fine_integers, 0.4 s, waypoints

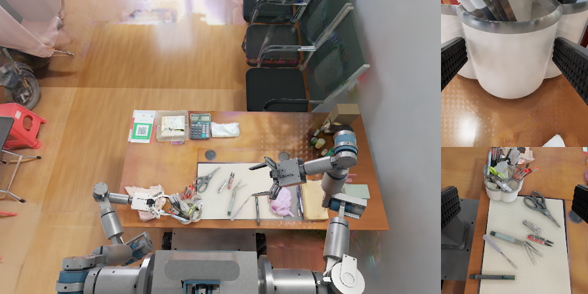R 343 -153 406, 1 70 -71, 99 7 9, 93. L 318 184 50, -5 -94 -34, -100 6 0, 74. Camera 55 -37 1365, 41 0 -91, 1 -100 0
34301,-15282,40616,-16815,-18784,-7815,9273,31766,18440,5000,14092,-14990,9918,7414

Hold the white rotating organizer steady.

34312,-15278,40630,-16812,-18782,-7821,9273,30962,18410,4928,15069,-14252,10651,5528
